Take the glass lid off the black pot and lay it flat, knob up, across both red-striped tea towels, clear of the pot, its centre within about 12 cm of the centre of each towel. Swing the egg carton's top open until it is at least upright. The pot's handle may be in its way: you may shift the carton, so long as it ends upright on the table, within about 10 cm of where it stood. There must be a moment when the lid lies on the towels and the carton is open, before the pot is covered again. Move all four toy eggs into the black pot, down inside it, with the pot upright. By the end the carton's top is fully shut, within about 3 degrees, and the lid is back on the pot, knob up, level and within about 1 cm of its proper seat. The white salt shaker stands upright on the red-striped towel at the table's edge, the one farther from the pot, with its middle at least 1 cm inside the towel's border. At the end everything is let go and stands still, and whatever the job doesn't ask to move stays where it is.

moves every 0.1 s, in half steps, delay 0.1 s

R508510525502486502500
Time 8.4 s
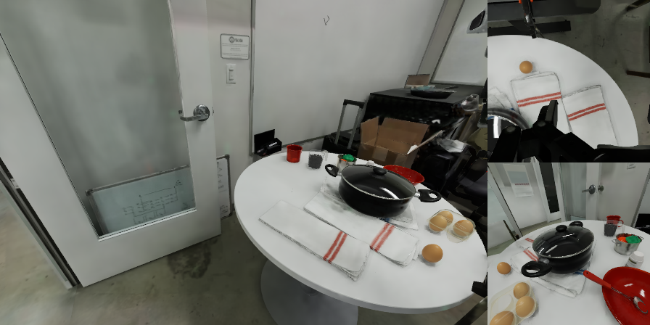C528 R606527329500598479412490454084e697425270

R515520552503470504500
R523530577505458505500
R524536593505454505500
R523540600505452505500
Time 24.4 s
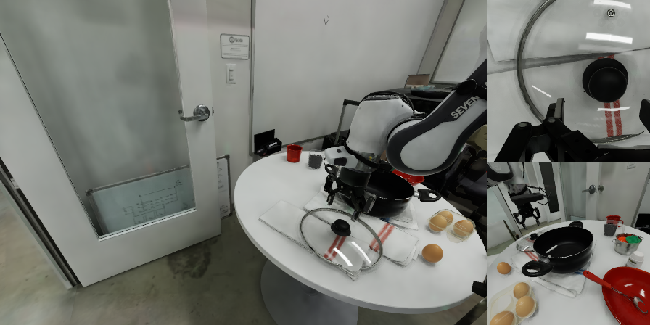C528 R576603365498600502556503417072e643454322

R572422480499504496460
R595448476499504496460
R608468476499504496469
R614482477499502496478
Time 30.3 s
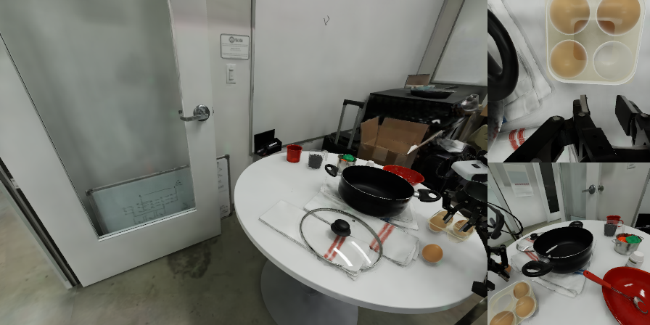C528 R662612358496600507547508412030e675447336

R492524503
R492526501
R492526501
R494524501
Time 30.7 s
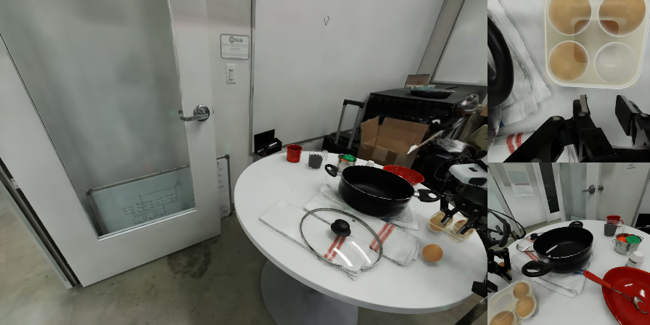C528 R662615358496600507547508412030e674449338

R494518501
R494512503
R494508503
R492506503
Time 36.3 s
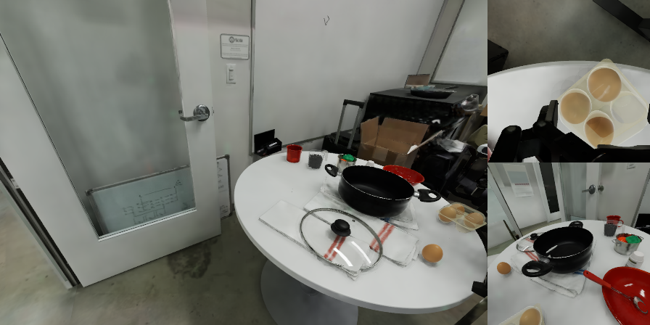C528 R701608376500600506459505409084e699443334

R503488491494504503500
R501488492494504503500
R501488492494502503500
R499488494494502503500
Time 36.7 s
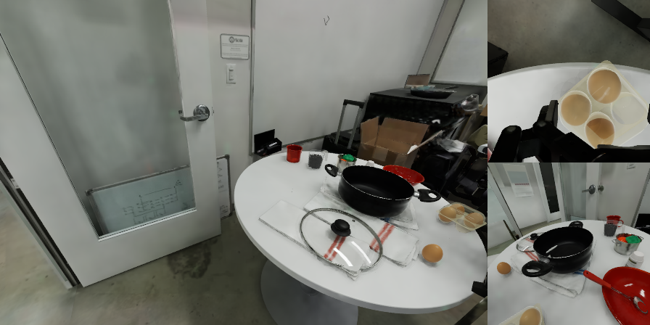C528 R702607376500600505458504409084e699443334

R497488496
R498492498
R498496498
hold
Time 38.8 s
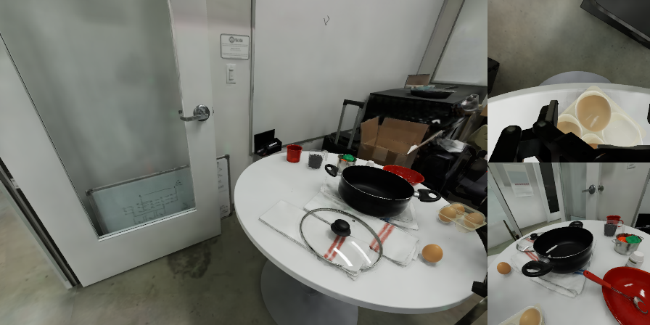C528 R706614370499600501453500412084e704447338

R501540518
R503532518
R503530518
R503526518
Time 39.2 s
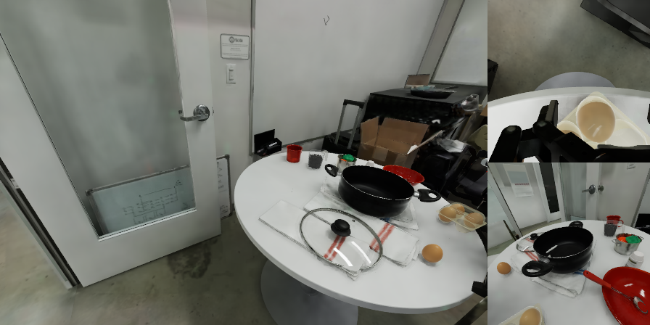C528 R706618370499600501453500412084e705451342

R503526518
R503528516
R503528516
R503526516
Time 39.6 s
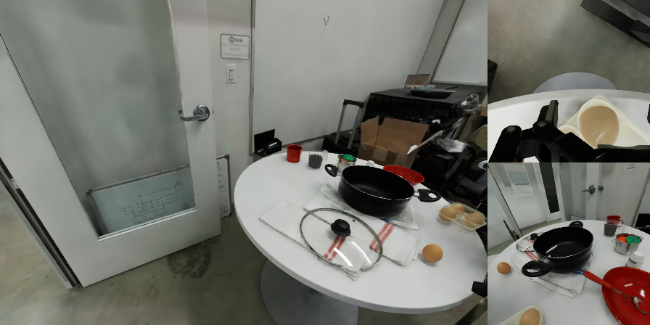C528 R706621371499600501453500412084e706454344

R503520516
R505514515
R504510513
R504506513
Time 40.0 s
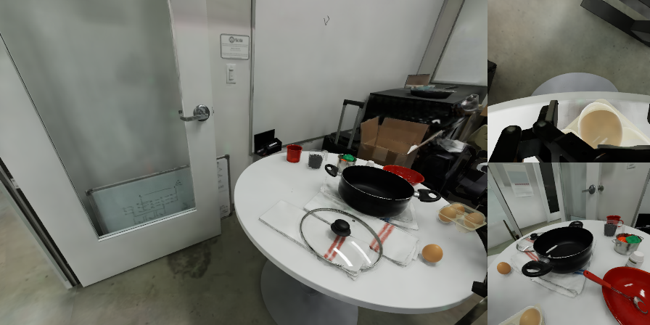C528 R706623371499600501453500412084e706456345

R504506510
R503504506
R503504504
hold
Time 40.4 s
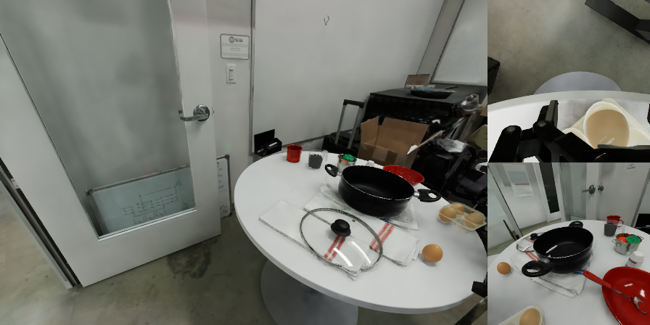C528 R706623372499600503454502411084e706457346

hold
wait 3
R497492507
R494488513
R492482515
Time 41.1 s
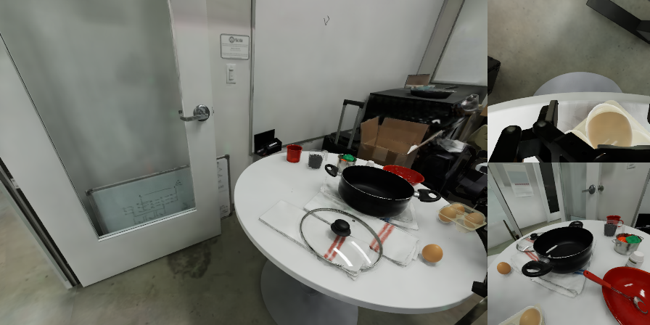C528 R706624373499600503454502411084e706457346

R492476513500502502500
R489470510
R487464508
R487460504500502502500
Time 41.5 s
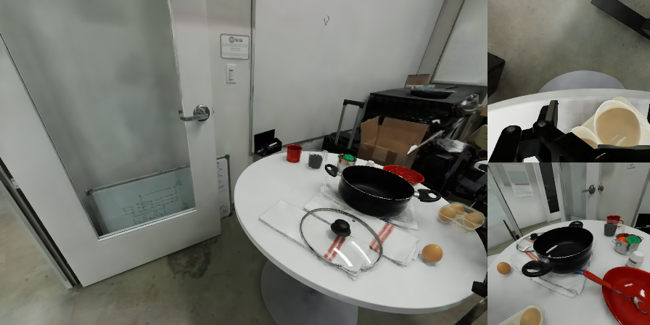C528 R707622376499600505454504411084e706457346

R484460501
R483458497499502504500
R483458495499502504500
R483456495499502506500
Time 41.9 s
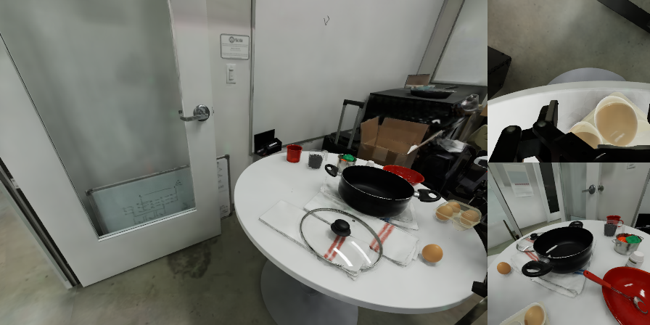C528 R706619378499600508454506411084e706454344

R485456494501502506500
R487456492
R487458492501500504500
R485458494503500504500
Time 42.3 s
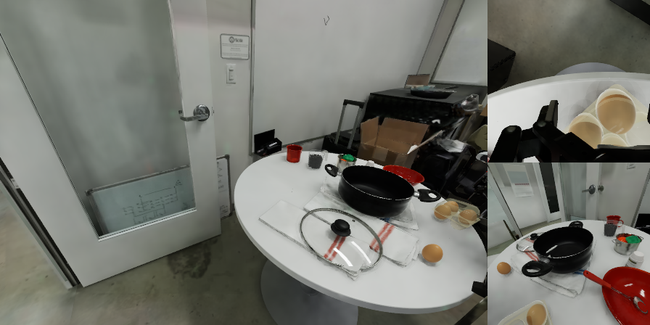C528 R706616380498599510454508412084e707452341

R483458495503500506500
R485458496505502505500
R488458498505502505500
R488458498507502505500
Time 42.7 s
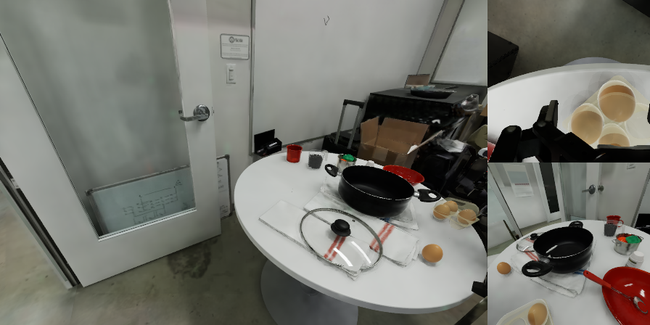C528 R705612381496599513454510412084e709449339

R488458500507502505500
R489466496
R490472491
R490478489
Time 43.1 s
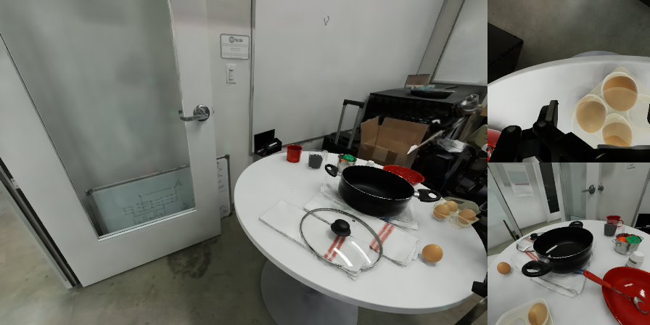C528 R704609383494599516453511412084e711448336

R490482489
R490484489
R490484489
R492484491
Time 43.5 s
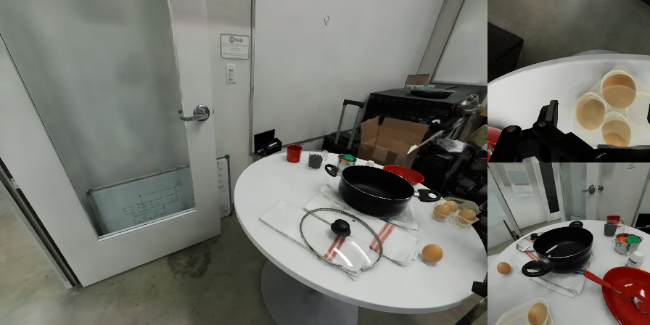C528 R704608382494598516453511412084e711447335

R497488492
R499492496
hold
hold
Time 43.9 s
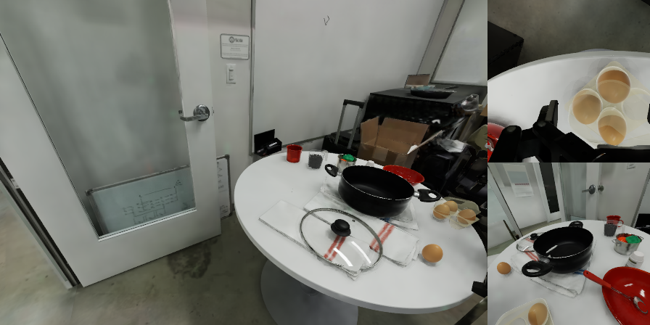C528 R703606381494598517453512413084e711445334

R500504500
R500504500
R500504500
R500504500
R500504500
R500504500
R500504500
R500504500
R498504500
R498504500
R498504500
R498504502
R500504502
R501502504
R501502504
R501502504
hold
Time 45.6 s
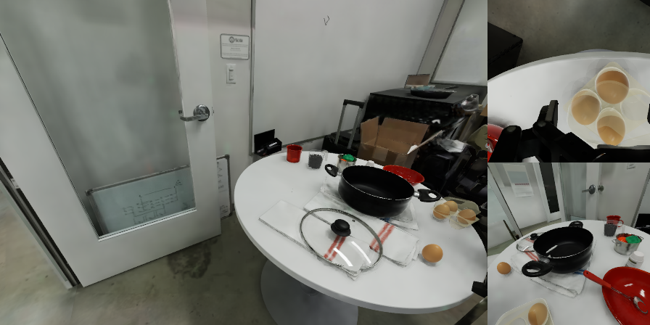C528 R703606381494598516453511413084e711445334

hold
hold
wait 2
R502510486511494504500
R503522471522488509500
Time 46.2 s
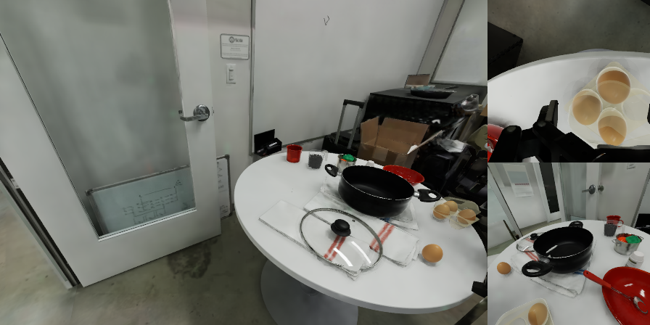C528 R703607381493598516453511413084e712446334

R504536473521490507500
R504546477517494505500
R497550492511496502500
R493548505508496501500
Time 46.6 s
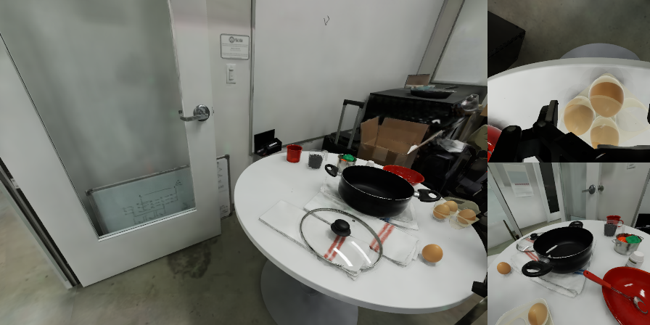C528 R704612378489597522455515412084e720452337

R496546513508496499500
R502548514508496497500
R504536510505496495500
R505522507505496495500
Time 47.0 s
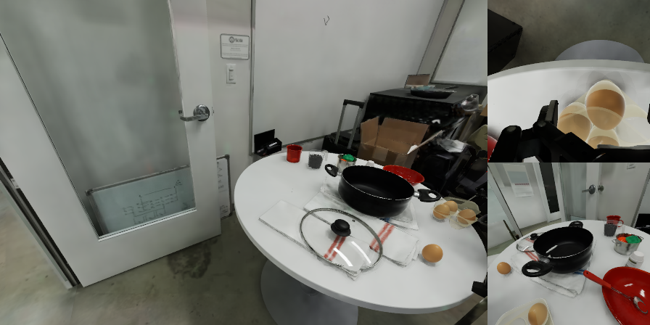C528 R702618378488597523454515412084e723459341

R504510512505496495500
R503502518507496495500
R501498520507496495500
R499498520505496495500
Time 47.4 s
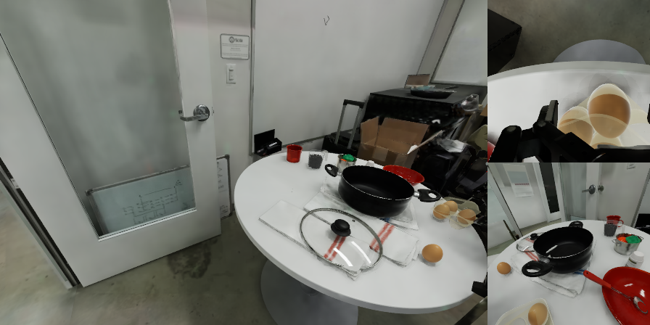C528 R702620380487596523454515412084e723461343

R497492519505496495500
R497484517503498495500
R496478515
R496472515
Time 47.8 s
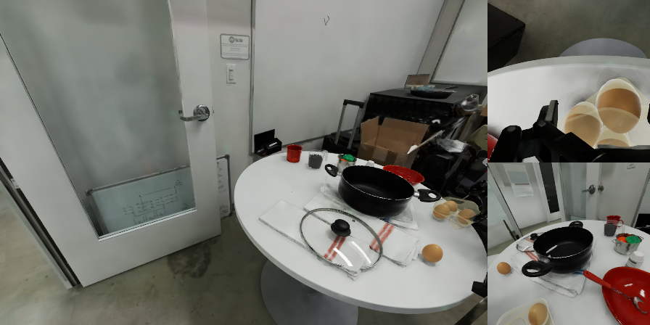C528 R701620382488596525456517412084e722461344

R497464517
R497460517
R494458515
R494458515497502494500
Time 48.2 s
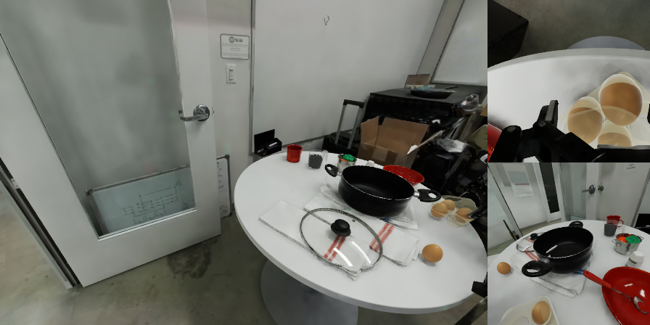C528 R700617385488596525456518412084e721459343

R494458513495502495500
R492460513493502493500
R492460515493502493500
R492460515493502493500
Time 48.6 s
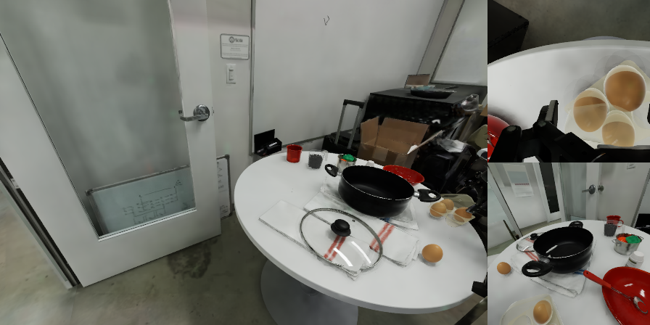C528 R699614387488597523457516411084e717455341

R491456522491504493500
R492452524487508492500
R496456523487516494500
R499460518489526496500
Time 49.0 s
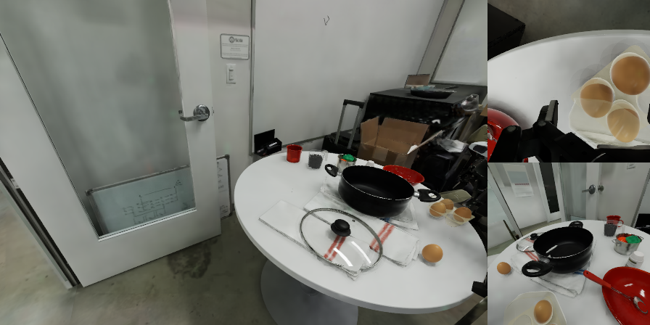C528 R698610390490598518456512411084e712450339

R502466512489532496500
R507472507489534498500
R505474507489534498500
R503474508491536497500
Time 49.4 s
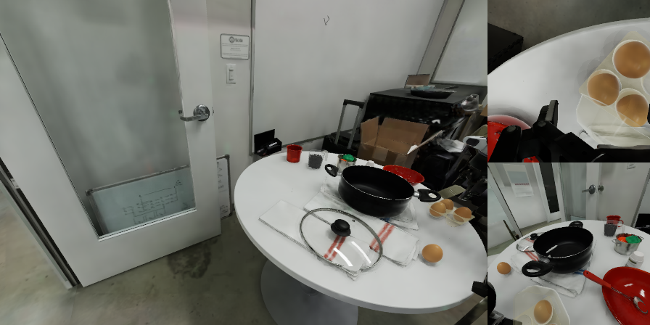C528 R697607393493599513444507418084e705447337

R502474510491536497500
R500474510491536497500
R498476511491536497500
R498476511491536497500
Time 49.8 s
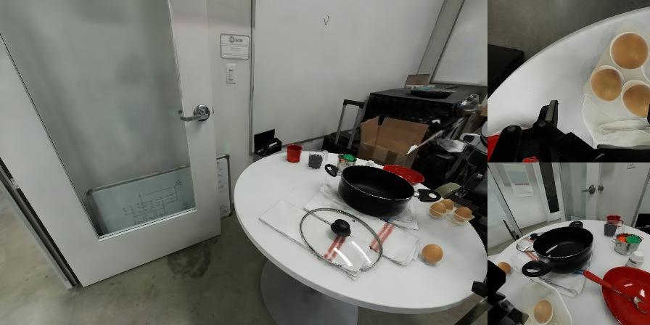C528 R697605395495599509431503428084e700445337

R498476511491536497500
R496476511491536497500
R496478511496536499500
R494480511498536498500
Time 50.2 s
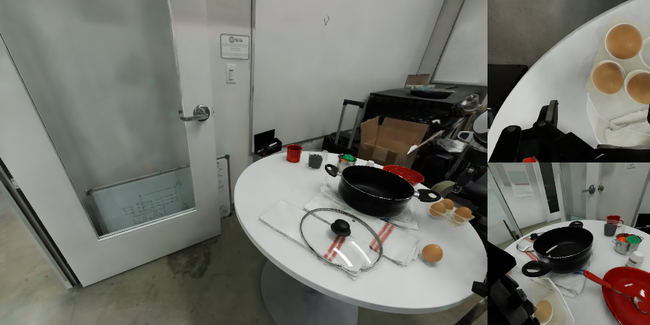C528 R697604396497600505419501441084e695445336

R491482510498538500500
R491484510498538500500
R492484513500528500500
R492486515500518500500
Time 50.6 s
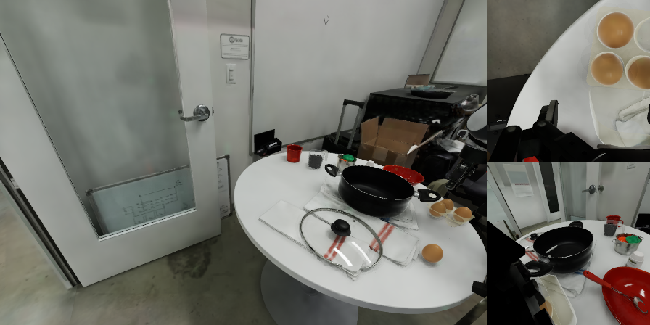C528 R696603398498600504410500455084e692444336

R493490517500510500500
R493492517500508500500
R493494517500506500500
R494496515
